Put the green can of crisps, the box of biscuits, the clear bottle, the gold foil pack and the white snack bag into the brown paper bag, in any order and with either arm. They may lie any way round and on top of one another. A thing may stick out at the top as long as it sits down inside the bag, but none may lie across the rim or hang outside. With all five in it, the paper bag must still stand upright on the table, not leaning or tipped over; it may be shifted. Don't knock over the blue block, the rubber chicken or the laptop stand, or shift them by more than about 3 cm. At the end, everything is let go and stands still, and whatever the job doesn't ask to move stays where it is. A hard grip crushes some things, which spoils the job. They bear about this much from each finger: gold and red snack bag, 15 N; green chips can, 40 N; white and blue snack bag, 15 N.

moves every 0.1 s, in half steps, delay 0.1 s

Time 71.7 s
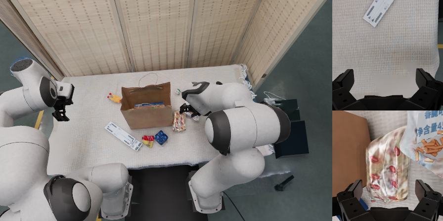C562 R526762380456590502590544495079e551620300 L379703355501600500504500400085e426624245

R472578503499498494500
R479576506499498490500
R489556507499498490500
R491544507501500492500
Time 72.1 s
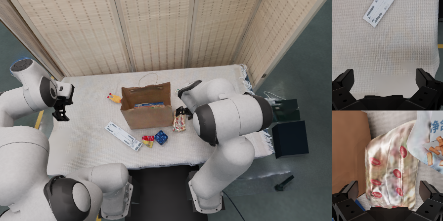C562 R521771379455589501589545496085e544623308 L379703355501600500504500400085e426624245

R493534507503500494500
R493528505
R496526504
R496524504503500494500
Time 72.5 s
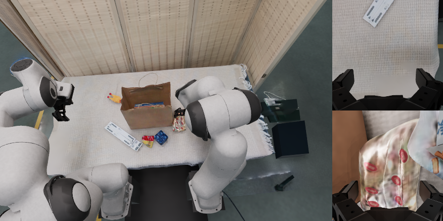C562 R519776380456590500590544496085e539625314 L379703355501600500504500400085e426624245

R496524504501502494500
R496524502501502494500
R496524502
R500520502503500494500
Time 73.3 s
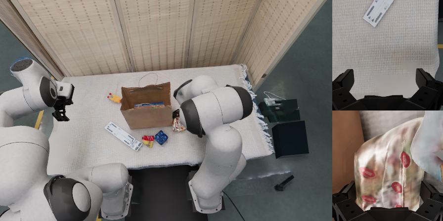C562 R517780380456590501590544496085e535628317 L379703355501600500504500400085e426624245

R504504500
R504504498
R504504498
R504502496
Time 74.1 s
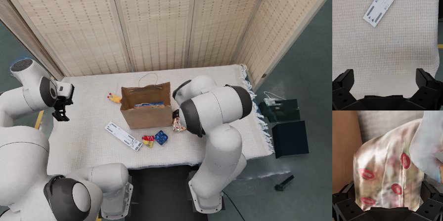C562 R518780380458591502591542497085e535628318 L379703355501600500504500400085e426624245

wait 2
R500500498498500500492
R500500498498500500492
R500498498498500500494
R496498496
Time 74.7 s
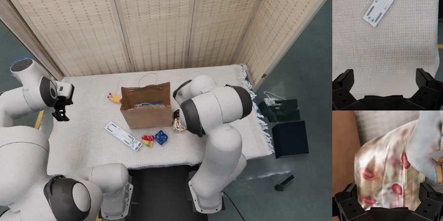C562 R518781381458591502591542496077e535628318 L379703355501600500504500400085e426624245

R496498496
R496498496
R496498496
R496498496
R496498496
R496498496
R496498496
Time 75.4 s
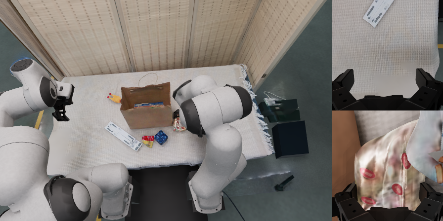C562 R518781381459591501591541496077e535628318 L379703355501600500504500400085e426624245

R496498498
R522494496
R549490494
R573478495
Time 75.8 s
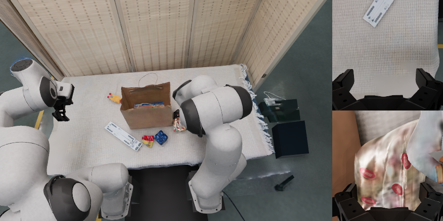C562 R519780380459591500591541497077e536628318 L379703355501600500504500400085e426624245

R593466497
R583422498
R554380501506504505500
R520340506507510507500
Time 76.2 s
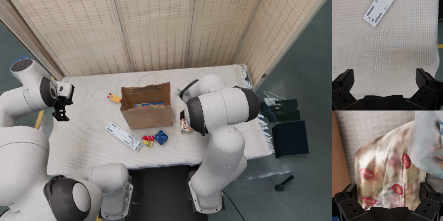C562 R531778379461592496592538496077e541626315 L379703355501600500504500400085e426624245

R495318506509514507500
R488356501511512509500
R484360499509518507500
R486362497506522503500
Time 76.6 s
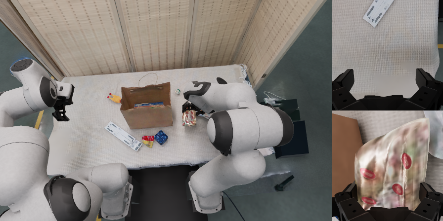C562 R531757380461592498592538492077e555620296 L379703355501600500504500400085e426624245

R484350501502528498500
R481336506502530498500
R475330508502532498500
R473328512502532496500
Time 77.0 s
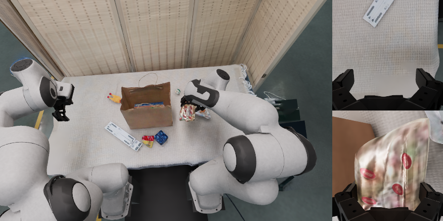C562 R528738379464593500591536479077e562619278 L379703355501600500504500400085e426624245

R454338516502530496500
R436350520501530494500
R430384522499536492500
R432412524497542490500
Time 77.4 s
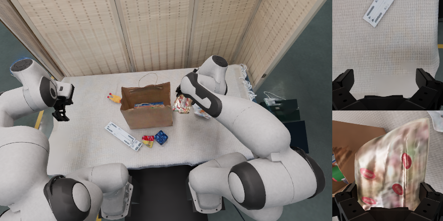C562 R518714380468595505586531461077e563621265 L379703355501600500504500400085e426624245

R433440524495546489500
R435456524493548489500
R433468526493548489500
R431474532491548489500
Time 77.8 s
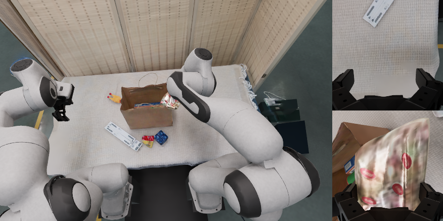C562 R508707380475596508577525441077e559621264 L379703355501600500504500400085e426624245

R426484535491548489500
R422488539489548489500
R420494541489548489500
R418496541489548489500
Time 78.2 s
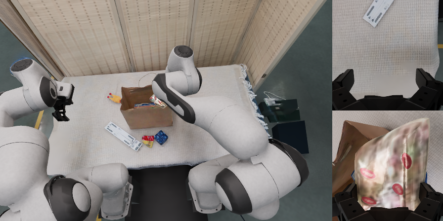C562 R496706381485599508558515420077e553620269 L379703355501600500504500400085e426624245

R416496540489548489500
R414494538489548491500
R416494538491544493500
R424492537491538493500
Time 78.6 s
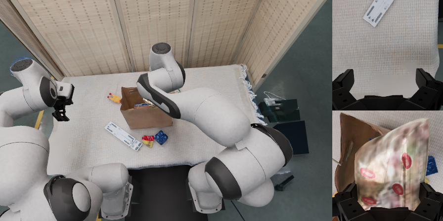C562 R484707383494600505535507407077e547619278 L379703355501600500504500400085e426624245

R436492536492532495500
R455490532494522497500
R461490531496518500500
R465488527498514500500
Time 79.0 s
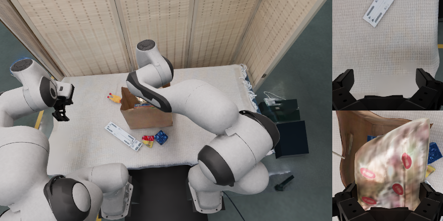C562 R477708384498600502522503403077e544619285 L379703355501600500504500400085e426624245

R466488525498514500500
R466488521498512500500
R466488521498510502500
R468490521498510502500
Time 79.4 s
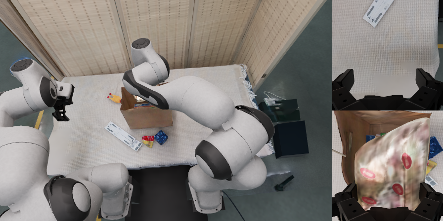C562 R474708385500600501514501401077e542619289 L379703355501600500504500400085e426624245

R468490523498510502500
R472490521498508500500
R476490520
R480490518
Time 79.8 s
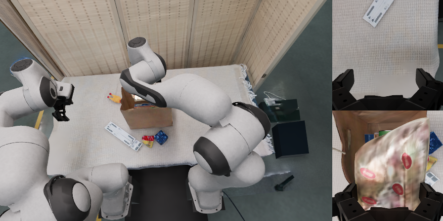C562 R472708386501600500509499400077e541619291 L379703355501600500504500400085e426624245

R482488518
R484488517
R489490515
R491494509
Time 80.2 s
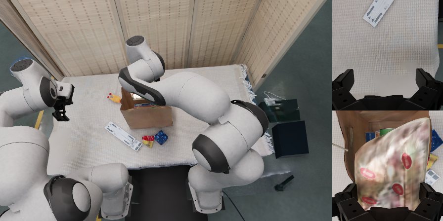C562 R470707387501600500508500400077e541620293 L379703355501600500504500400085e426624245

R495498506
hold
hold
hold
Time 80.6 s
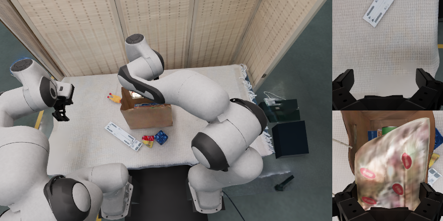C562 R469707388500600499508499400077e540620294 L379703355501600500504500400085e426624245

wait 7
R502530498
R500558500500502502500
R500588500
R498606504
R498610504
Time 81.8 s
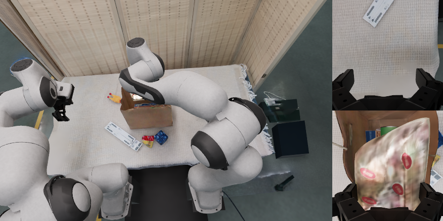C562 R470713388500600498508498400077e540620296 L379703355501600500504500400085e426624245

R496608504
R496606504
R496600504
R496592502
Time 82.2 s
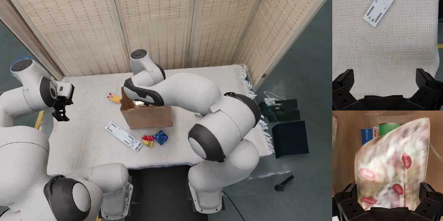C562 R470728388500600498510498400077e538621301 L379703355501600500504500400085e426624245

R496580502504504500500
R494568501504504500500
R494556501504504500500
R492546501504506502500
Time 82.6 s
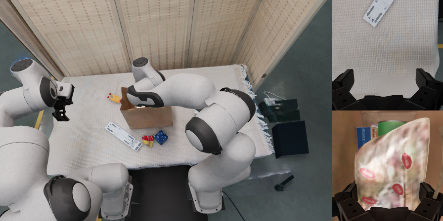C562 R470741388501600497510497401077e537623307 L379703355501600500504500400085e426624245

R492538501506506503500
R494532499506506503500
R496530500504506500500
R496530500504506500500
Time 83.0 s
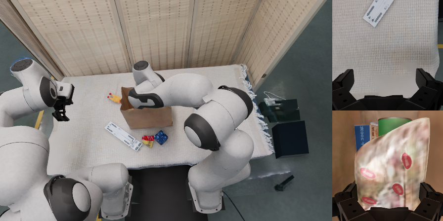C562 R470744388500600498510498401077e536624309 L379703355501600500504500400085e426624245

R494530499504506500500
R494530499504504502500
R494524499504504502500
R494518499504504502500
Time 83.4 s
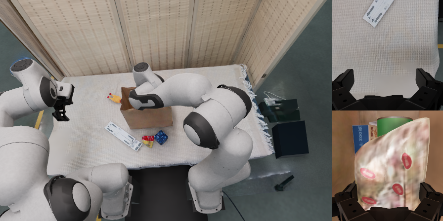C562 R470747388501600497510497401077e536625311 L379703355501600500504500400085e426624245

R494512499504504500500
R494510501506504501500
R494510501506504501500
R494510499504506502500
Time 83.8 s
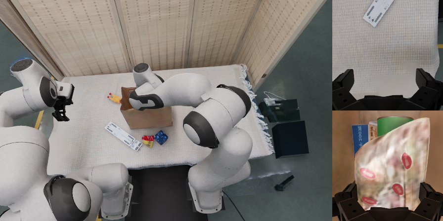C562 R470748388501600498510498401077e536625311 L379703355501600500504500400085e426624245

R496510498
R498508498
R500504500
hold
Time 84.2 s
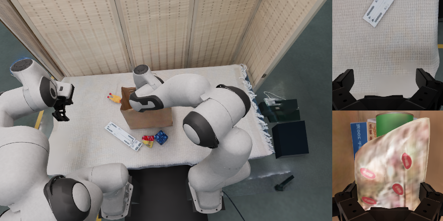C562 R469749388500600499508499400077e535625311 L379703355501600500504500400085e426624245

hold
hold
hold
hold
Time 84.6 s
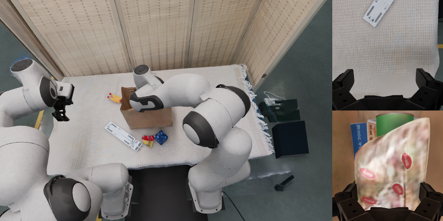C562 R469749388500600499507499400077e535625311 L379703355501600500504500400085e426624245

hold
hold
R500498500500500500507
R500498500500500500507
R500498500500500500507
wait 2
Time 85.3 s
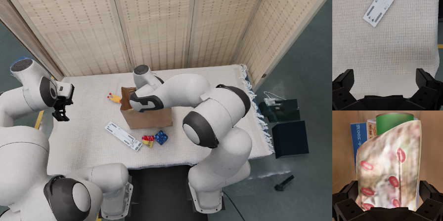C562 R469749388500600499507499400084e535625311 L379703355501600500504500400085e426624245

hold
hold
hold
hold
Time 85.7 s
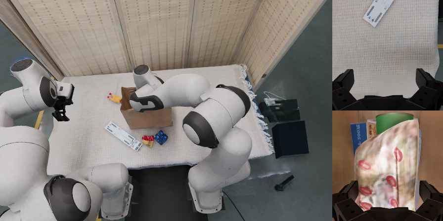C562 R469749388500600499507499400084e535625311 L379703355501600500504500400085e426624245

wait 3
R500466500
R500436500
R500392498
R503356494
R505334492
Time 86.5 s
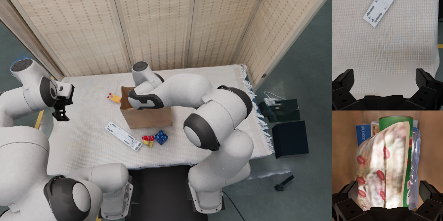C562 R469739390501600500506500400084e537623306 L379703355501600500504500400085e426624245

R511330489
R539352492494488499500
R566380498490478497500
R590426504486468495500
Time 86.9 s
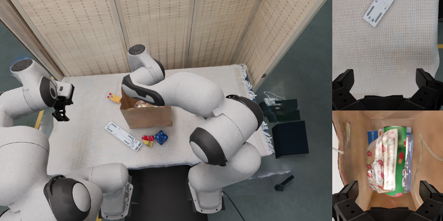C562 R472714390502600501510501401084e540620297 L379703355501600500504500400085e426624245

R600462509485464493500
R588486506484466495500
R586496506485466493500
R588496504487464493500
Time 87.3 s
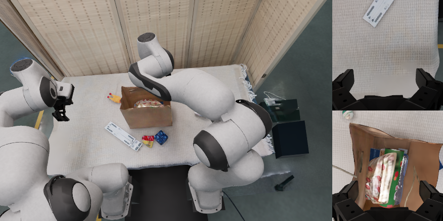C562 R486709393506600496526495404084e542619294 L379703355501600500504500400085e426624245

R582492504489466491500
R590494506489464489500
R596496507489460487500
R590498506489464489500
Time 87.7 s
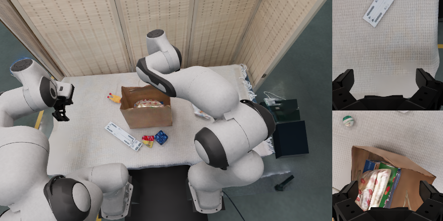C562 R496709395509599493540490409084e543619294 L379703355501600500504500400085e426624245

R592508507489462489500
R596518507489460489500
R588524504489464489500
R586540500487464487500
